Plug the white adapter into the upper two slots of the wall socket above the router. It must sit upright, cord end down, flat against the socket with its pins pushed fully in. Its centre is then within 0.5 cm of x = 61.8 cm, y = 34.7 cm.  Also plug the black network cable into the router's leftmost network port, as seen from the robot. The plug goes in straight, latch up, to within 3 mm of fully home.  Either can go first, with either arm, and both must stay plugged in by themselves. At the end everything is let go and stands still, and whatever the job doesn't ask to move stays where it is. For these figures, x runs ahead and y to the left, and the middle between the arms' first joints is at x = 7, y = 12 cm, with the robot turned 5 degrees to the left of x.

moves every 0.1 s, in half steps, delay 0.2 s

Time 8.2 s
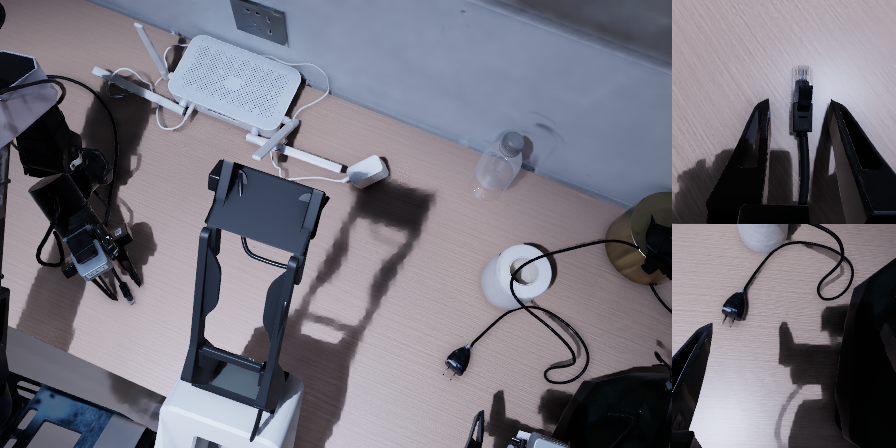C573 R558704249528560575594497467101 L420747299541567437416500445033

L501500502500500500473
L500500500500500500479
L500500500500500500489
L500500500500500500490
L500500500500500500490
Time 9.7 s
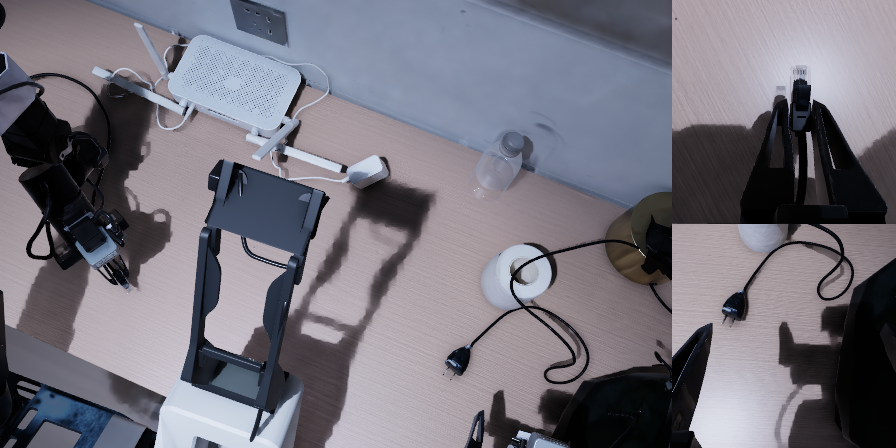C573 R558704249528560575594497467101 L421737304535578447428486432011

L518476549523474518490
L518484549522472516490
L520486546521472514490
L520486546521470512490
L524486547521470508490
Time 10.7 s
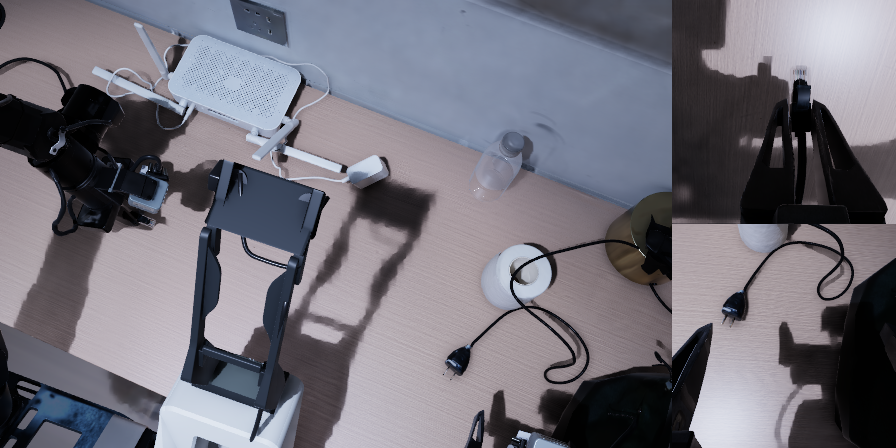C573 R558704249528560575594497467101 L428731326527596491483496402011

L523496537516466497490
L525498538515466495490
L523500537515466493490
L524502534514466491490
L521506531511466490490
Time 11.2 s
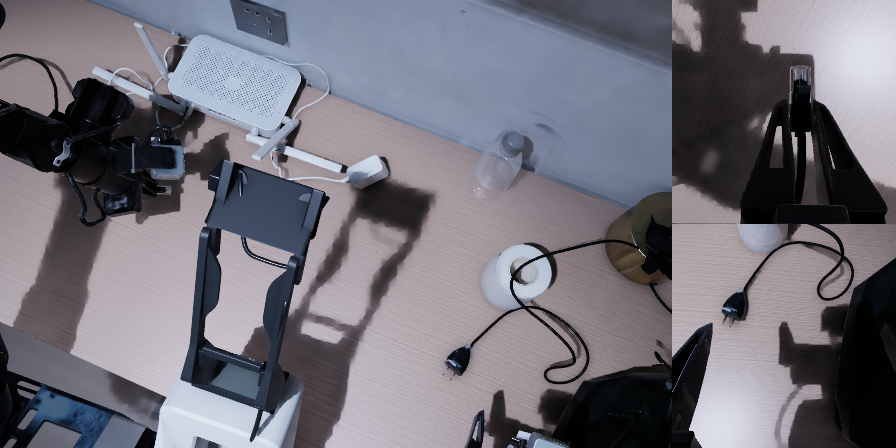C573 R558704249528560575594497467101 L434730337529594515516510402011

L523508530511466488490
L520510529511466488490
L521512527510468486490
L521514525510468484490
L518516523510468484490
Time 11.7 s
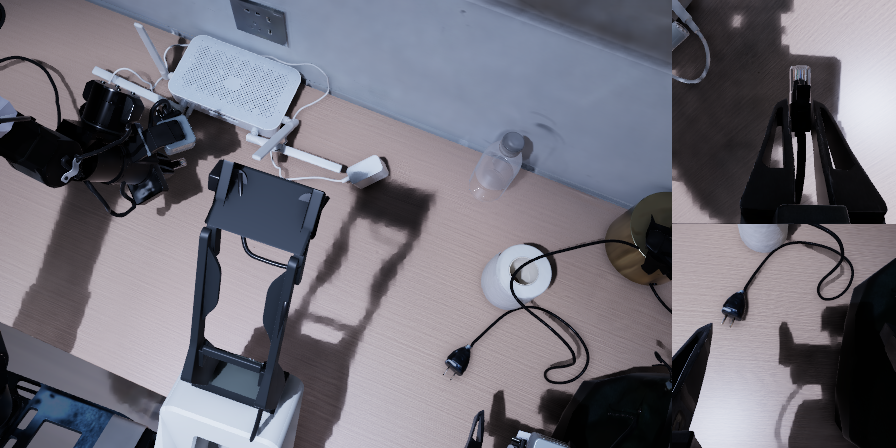C573 R558704249528560575594497467101 L439731346532588535549516414011

L518518522507468483490
L517518520506468481490
L517518520506470481490
L516520516506472479490
L509518508503484489490
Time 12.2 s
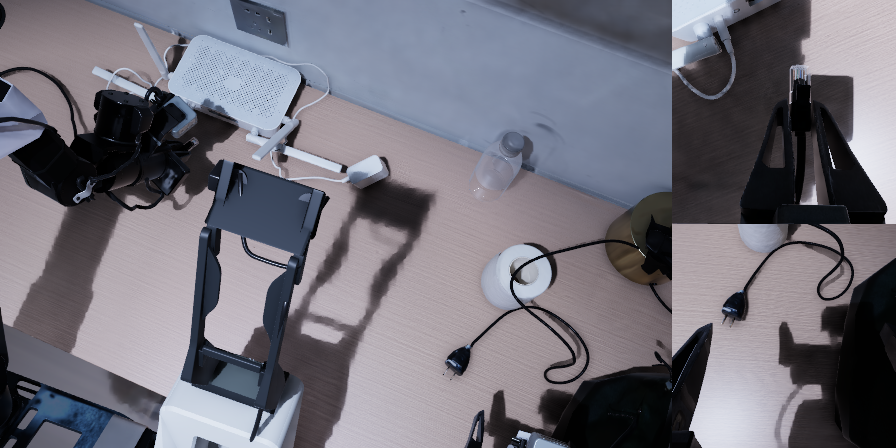C573 R558704249528560575594497467101 L443733353533579552575512435011

L506518504501486491490
L508512510504480486490
L509512510504482486490
L506514500500492494490
L504512501500492494490
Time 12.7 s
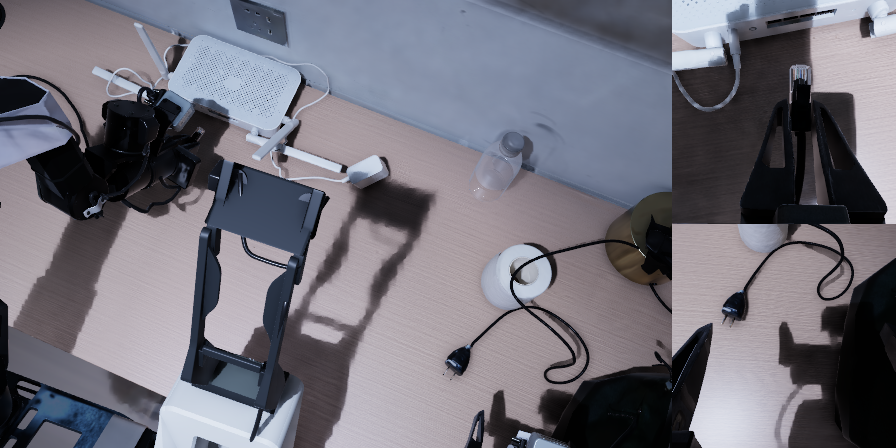C573 R558704249528560575594497467101 L445735357533572561586504449011

L506508506503486489490
L507510508504484488490
L506514506503486489490
L504512501500492494490
L501508497
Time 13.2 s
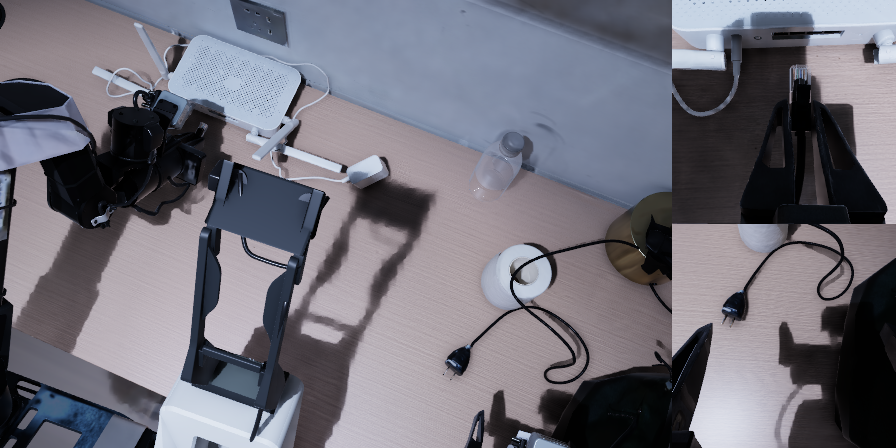C573 R558704249528560575594497467101 L447736359532567567591496459011

L501502497
hold
hold
L501508510
L500514519
L499518523
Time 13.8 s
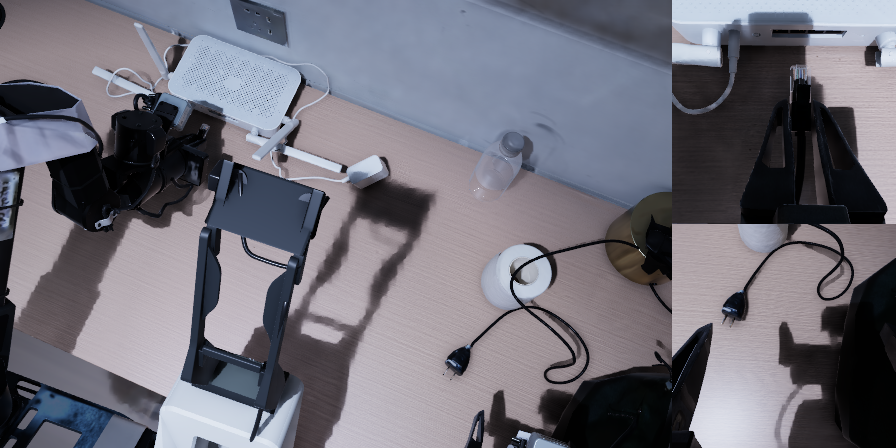C573 R558704249528560575594497467101 L447738359532567567592496460011

L496514514
L496512512499502503490
L497512511
L497510516
L498512513
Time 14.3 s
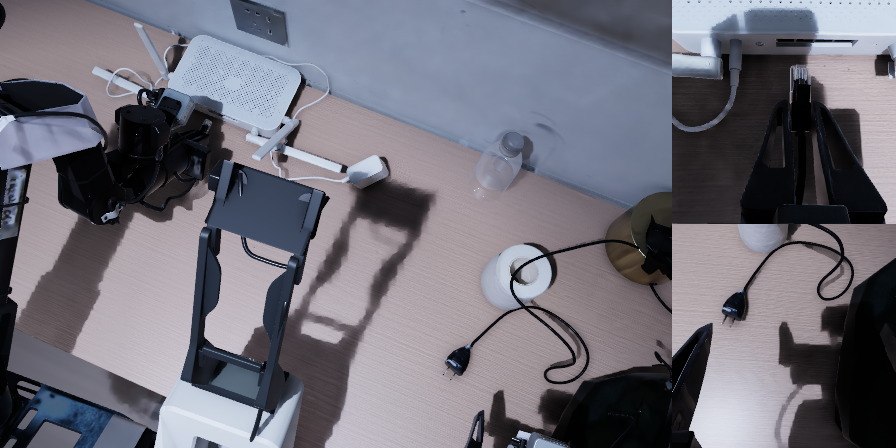C573 R558704249528560575594497467101 L447740363532567567592496460011

L498512513
L497512511
L496508508
L497504505
hold
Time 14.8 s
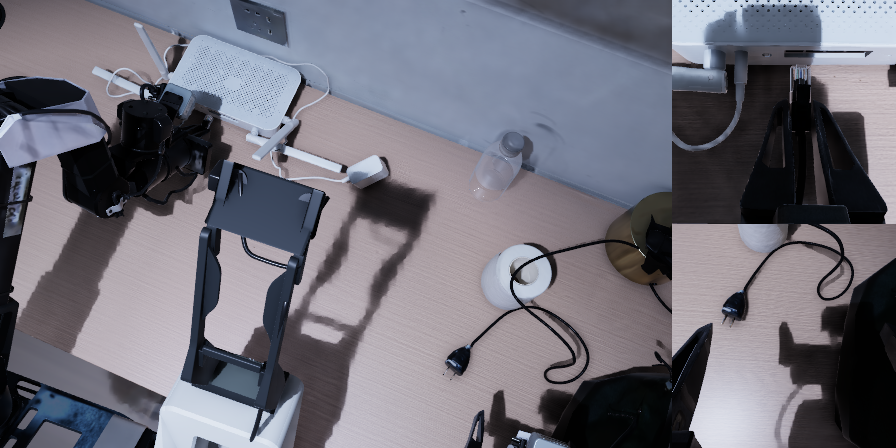C573 R558704249528560575594497467101 L447742365532567567592496460011

hold
hold
hold
L500502506
L503502509
L504502511
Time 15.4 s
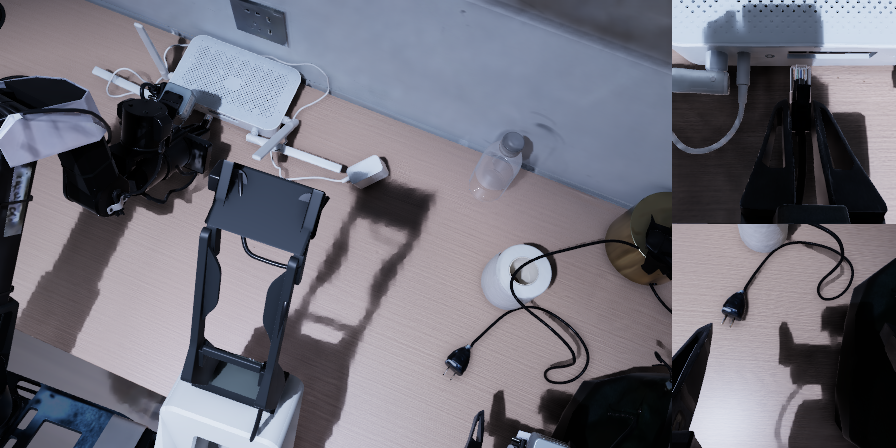C573 R558704249528560575594497467101 L447742366532567567592496460011

L504500511
L501500510
L501500510
L504502511
L504500511
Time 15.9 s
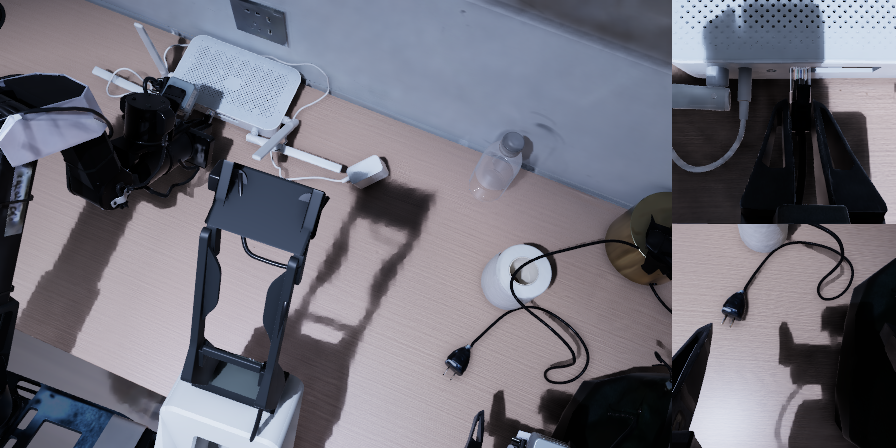C573 R558704249528560575594497467101 L448743368532568566592496460011

L507498515
L508496516
L509494520
L509492520
L505492515
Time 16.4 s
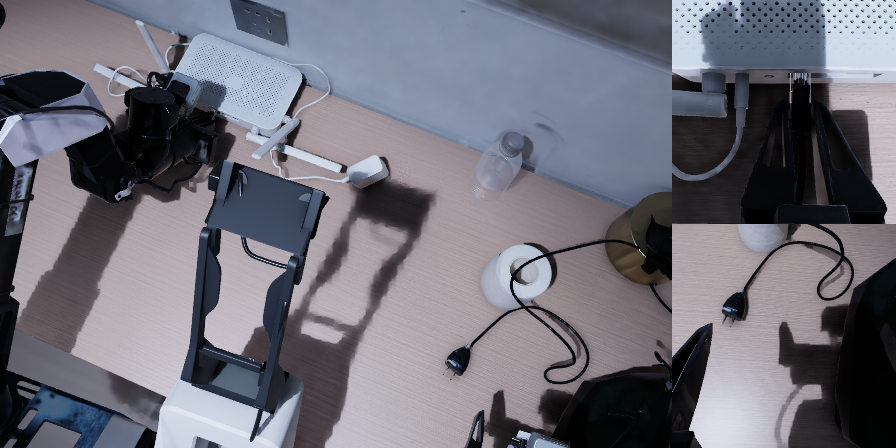C573 R558704249528560575594497467101 L449743370532568566591496459010

L506490517
L507488521
L506488519
L506484519
L509482522505498496490
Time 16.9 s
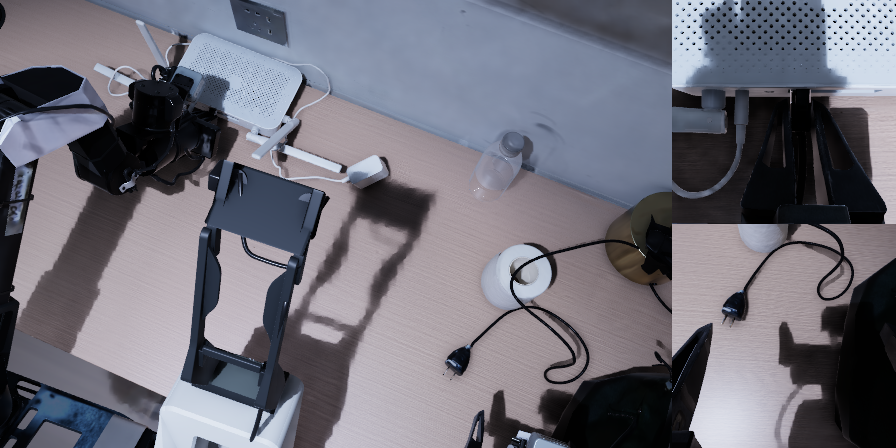C573 R558704249528560575594497467101 L450743372531570565591497459010

L508482523507498496490
L507482521507498496490
L507482521507498496490
L507482521507498496490
L507482521509498495490
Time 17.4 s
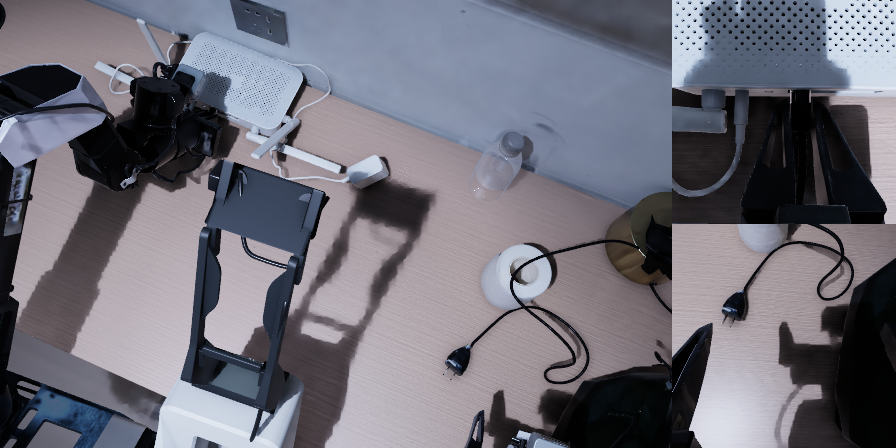C573 R558704249528560575594497467101 L450743372531571564591497459010

L500500500500500500490
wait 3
L501498502502500499516
L501498502502500499516
L501498502502500499512
hold
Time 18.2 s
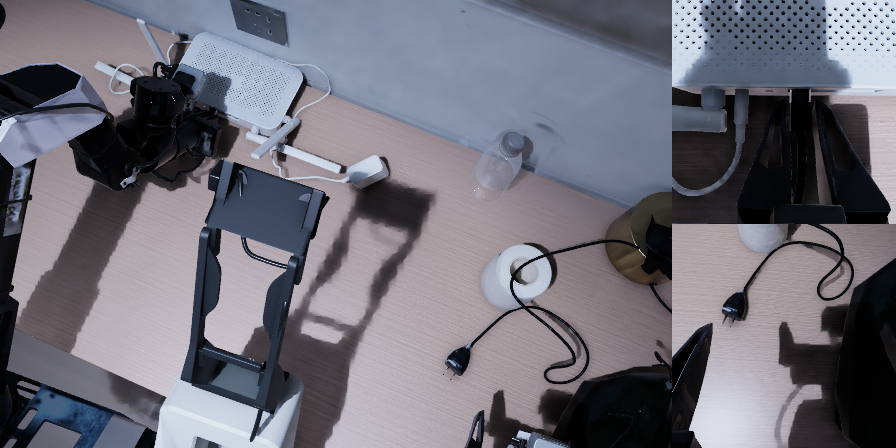C573 R558704249528560575594497467101 L450743372531570564591497459024

hold
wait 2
L499458490497508503512
L495414478496514506512
L509378476499518503516
L523364475503520501511
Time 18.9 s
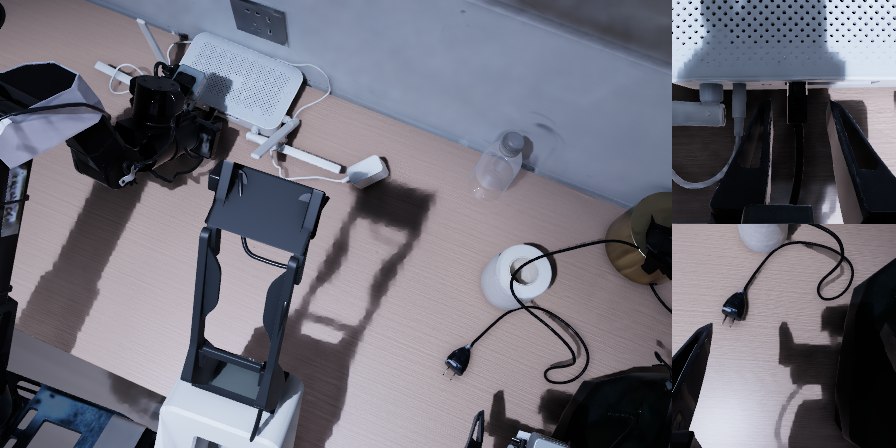C573 R558704249528560575594497467101 L449739369531575559589498455036

L547376463503524501514
L561386456501524502509
L576402450498526501512
L586412448496530501508
L585438457497528503507
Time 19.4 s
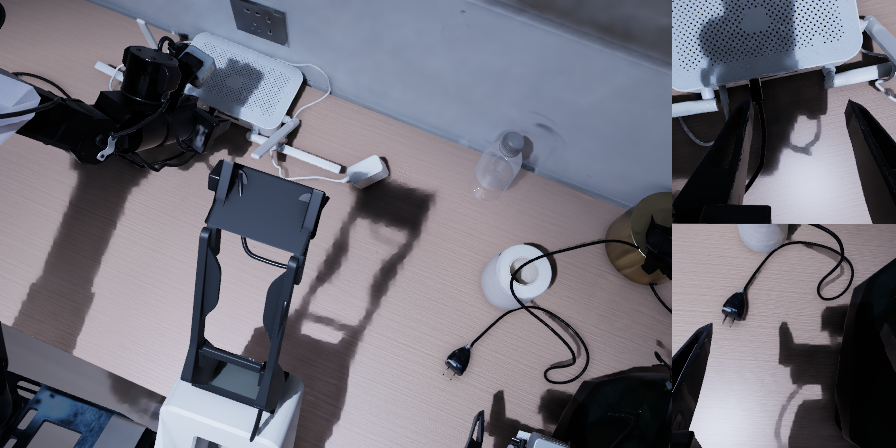C573 R558704249528560575594497467101 L458716360537578550579501439058

L581458465497524503500
L575476467495524504500
L577494470494524506500
L580506476494524506500
L581514477494524506500
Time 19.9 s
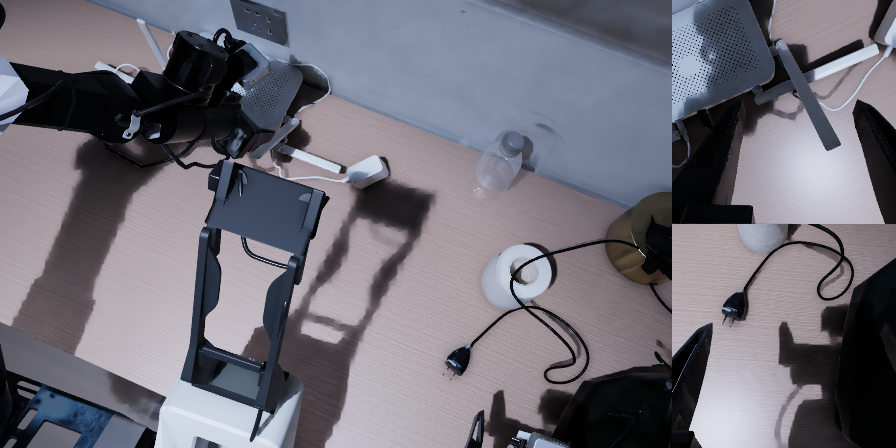C573 R558704249528560575594497467101 L476705352544581540565502424064

L578526476494522508500
L577536479494522508500
L575542477492520509500
L568552482492518509500
L566560482494518508500
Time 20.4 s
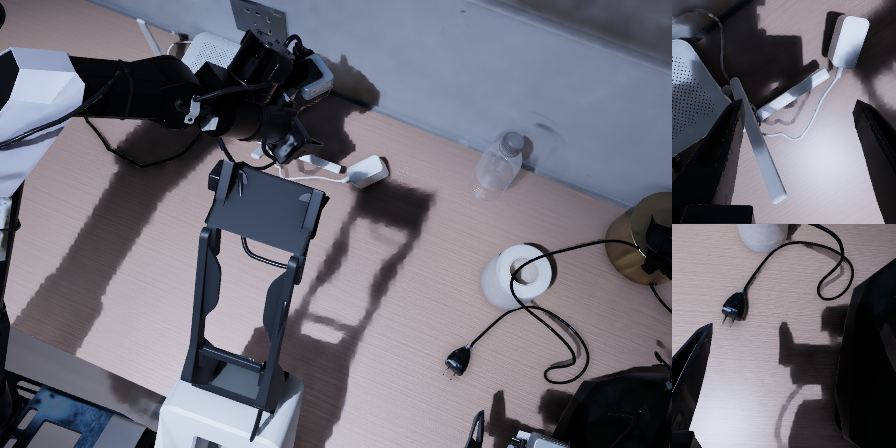C573 R558704249528560575594497467101 L494708350545584530552502415064

L558562483496514508500
L539548483496510506500
L530542484496508506500
L528534491497508503500
L529530492497508503500
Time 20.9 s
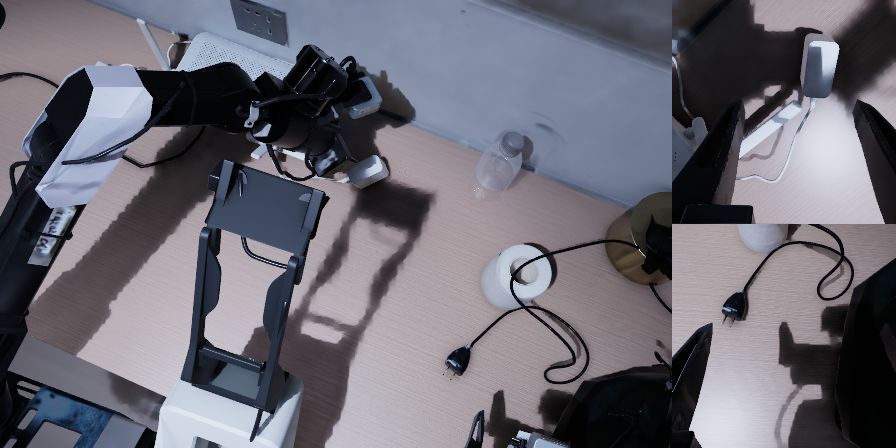C573 R558704249528560575594497467101 L505718348544587523543502410064

L522530491497506503500
L518526490499506503500
L514520491499506503500
L512516492
L513514494
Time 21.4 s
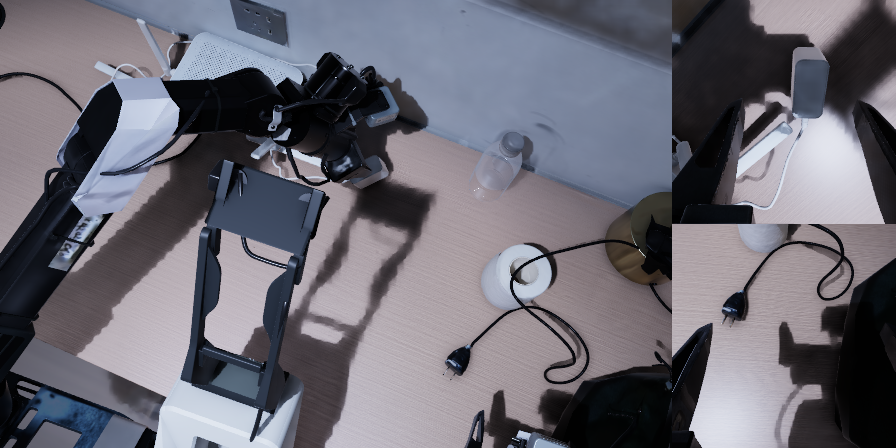C573 R558704249528560575594497467101 L510723347544587521539502408064

L512514492499504503500
L512514492497504503500
L508510493
L504508494
L502506493
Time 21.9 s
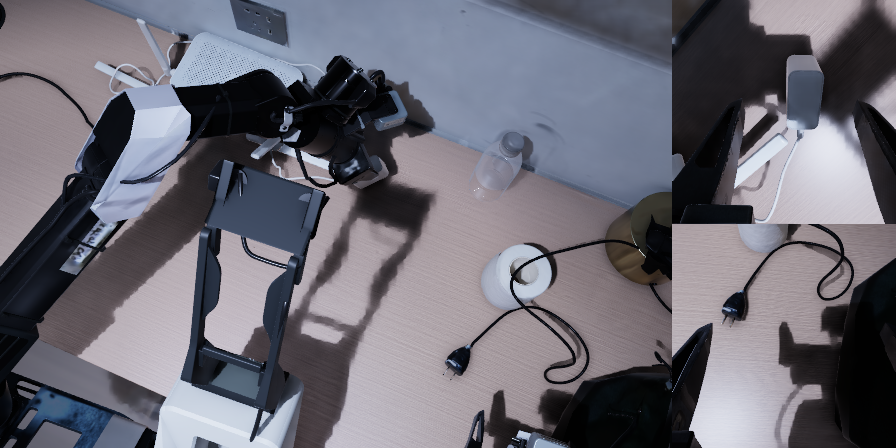C573 R558704249528560575594497467101 L513725347544588519538501408064

L501502496
L501500496
L501498496
hold
hold
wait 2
